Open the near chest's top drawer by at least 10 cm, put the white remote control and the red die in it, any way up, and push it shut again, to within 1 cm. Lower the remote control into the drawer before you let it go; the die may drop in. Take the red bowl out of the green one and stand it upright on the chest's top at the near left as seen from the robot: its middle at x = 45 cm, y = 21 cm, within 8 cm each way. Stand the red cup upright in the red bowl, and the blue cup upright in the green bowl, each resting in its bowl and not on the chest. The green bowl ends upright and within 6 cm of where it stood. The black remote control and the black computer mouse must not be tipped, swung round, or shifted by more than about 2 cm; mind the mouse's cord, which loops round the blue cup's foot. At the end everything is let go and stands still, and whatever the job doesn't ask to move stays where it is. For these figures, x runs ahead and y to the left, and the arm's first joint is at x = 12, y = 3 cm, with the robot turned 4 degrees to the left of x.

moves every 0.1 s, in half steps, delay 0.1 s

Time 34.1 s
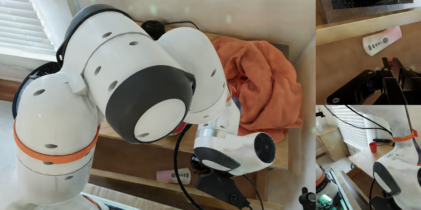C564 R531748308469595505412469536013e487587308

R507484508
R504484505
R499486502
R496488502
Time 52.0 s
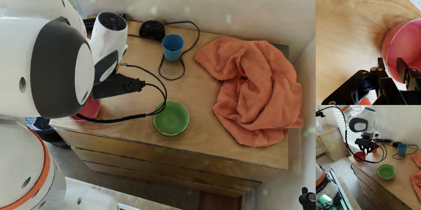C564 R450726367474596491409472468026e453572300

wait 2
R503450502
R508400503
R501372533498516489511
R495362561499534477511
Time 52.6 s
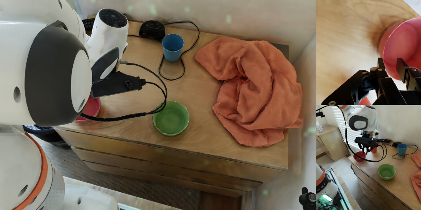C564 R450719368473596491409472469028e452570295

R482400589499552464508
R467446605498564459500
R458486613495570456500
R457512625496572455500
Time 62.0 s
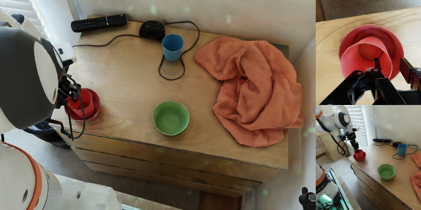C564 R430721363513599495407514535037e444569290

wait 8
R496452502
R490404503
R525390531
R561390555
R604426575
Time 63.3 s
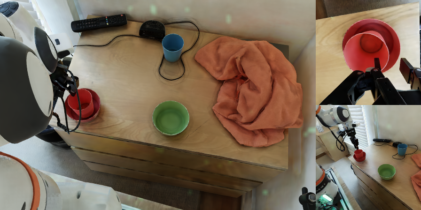C564 R432709368515599495408516536037e444568286

R635464587
R647494594
R651510599494496501500
R646520605494496501500
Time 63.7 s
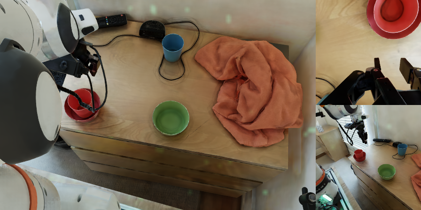C564 R453703380514599497408515537037e448568287

R642522610494494501500
R643522613494494501500
R644520614494494498500
R645518617494494498500
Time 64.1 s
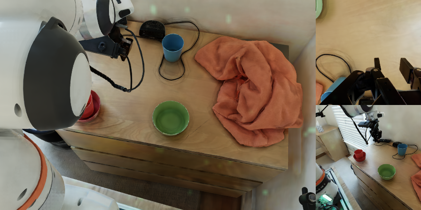C564 R475705395515599496409515538037e454573300

R646518618496494499500
R647516621496494499500
R648518619496494499500
R603516589496494502500
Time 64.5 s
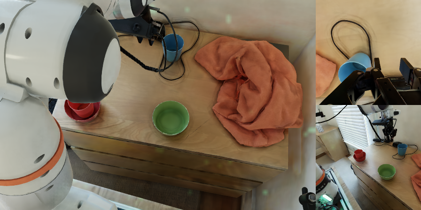C564 R497706410516599495409517537037e461580313

R556514559496494502500
R515512534498494503500
R494504518498494503500
R490498510498494503500
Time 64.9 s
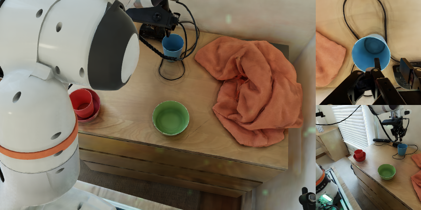C564 R505708417517598495409518537037e465585320

R491496506498494503500
R492496504
R495500504
hold
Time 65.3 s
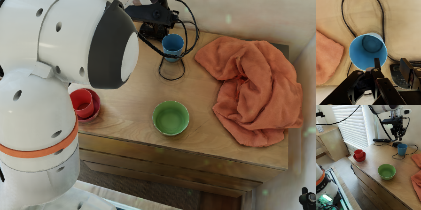C564 R504707418516599494408517534037e465586320

hold
R503504500
hold
hold
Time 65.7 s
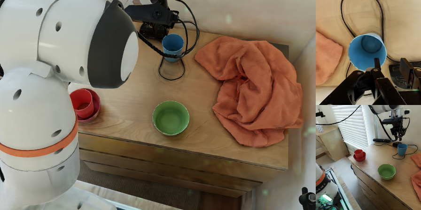C564 R504708418516599494408517534037e465586320

hold
hold
R505536496
R508576493
R512594494
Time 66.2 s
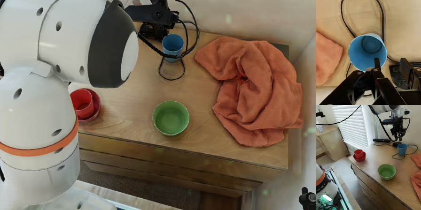C564 R504710417516599493408517534037e465587322

R512600494
R510570497
R504536501
R502508504
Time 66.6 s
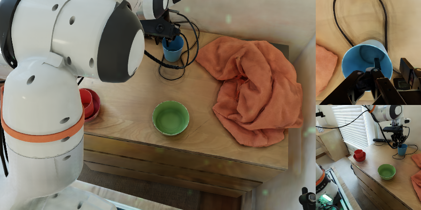C564 R506723416515599492407517534037e467592326

R501494506
R501492506504500498463
R500494500504500498463
R500494497503502500466
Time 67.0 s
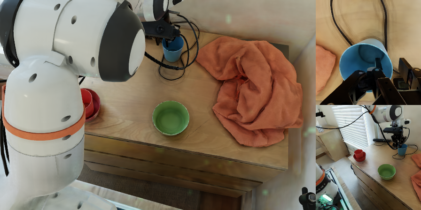C564 R506723417515599494407516534023e467592327

R499496494501502498477
R499496492501502498487
R499498492
R499498492
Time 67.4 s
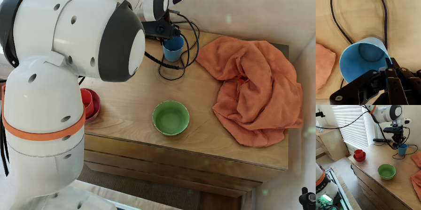C564 R506723417515599494407516534003e467592326

R500498493
R501498496
hold
hold
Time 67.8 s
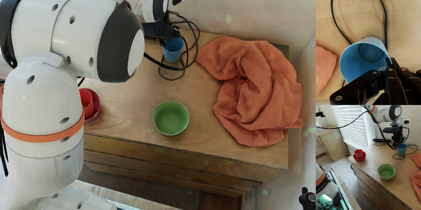C564 R506722416516599494408517535003e467591326

hold
R500452503
R499404502
R500374470499506502497
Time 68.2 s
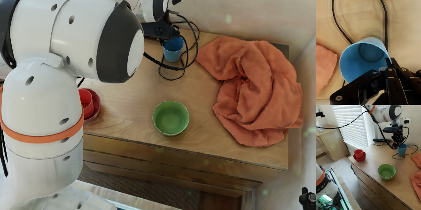C564 R506719417516599495408517535003e466589323

R496360435496514502497
R492400380495526504497
R485448335496536505497
R481488307498542506497
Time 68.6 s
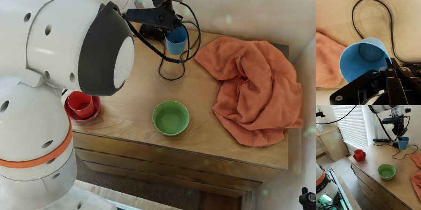C564 R508702407518598493412519544003e463580312

R478508295498546506497
R477510299501546506497
R479506303504546505497
R483502308505546504497
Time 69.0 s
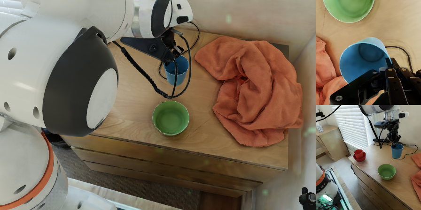C564 R507705377514598487424519563003e460572296

R487498309504546501497
R491494364506532499497
R493490422506518499497
R496486472506506499497
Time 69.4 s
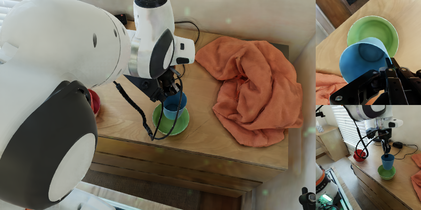C564 R505706354510598486437518576003e456567282

R501488498
R507492508
R508494509
R510496507
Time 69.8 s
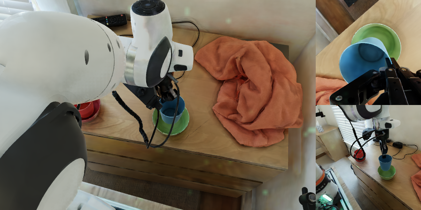C564 R504705353510599487438516577003e455567278

R508496506
R506496505
R504498505
R502500504
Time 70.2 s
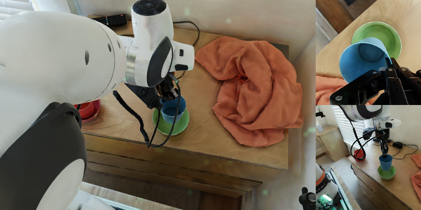C564 R505704353511599488438516577003e455567278

hold
hold
hold
R500532503
R500562507
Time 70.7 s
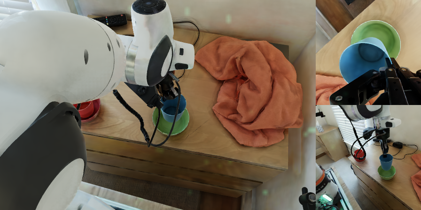C564 R505704354511599488438516577003e456567279

R500580507
R501590506
R500580503
R502566501
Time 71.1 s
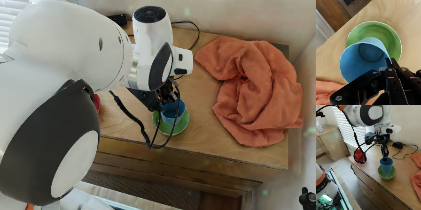C564 R505715354510599487437517576003e458568286

R500544500
R500528500
R502514501
R500506503
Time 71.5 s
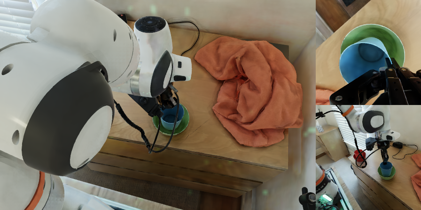C564 R505720353510599486437517576003e461570292

R500504503501502498534
R500504503501502498534
R500504503501502498532
R502504501501502498522
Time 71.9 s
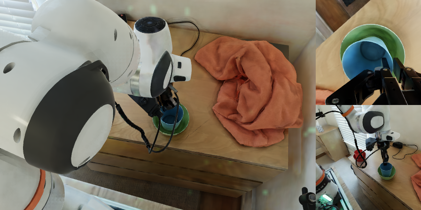C564 R505720354510599486437517576024e461570292

R502504501501502498512
hold
hold
hold
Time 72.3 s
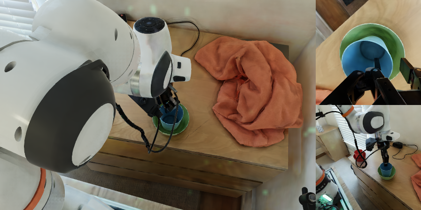C564 R505721354511599487438517577037e461570292

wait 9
R495456504
R488412509
R482370497500500500540
R472338484502500501540
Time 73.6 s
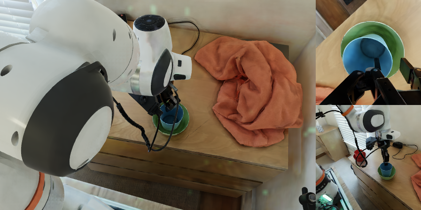C564 R506715355512598486438518577040e458569287

R459326457500500503540
R450328433501498506538
R452376440502496507529
R457428453502496507519
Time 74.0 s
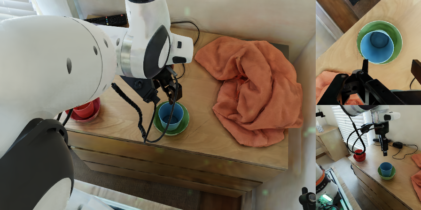C564 R504692351514598486440519578078e451566270

R464472468501496508509
R470496480498496509500
R474504488498496509500
R476502492498496509500
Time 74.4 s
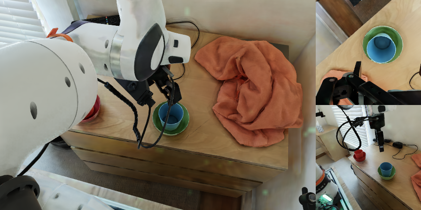C564 R502688347513598487440518578088e447566261

R482498494498496506500
R489496494
R495494496
R498494499
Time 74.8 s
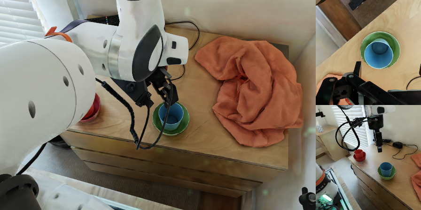C564 R499689347511598487438517577088e447566260

R501496498
hold
hold
hold
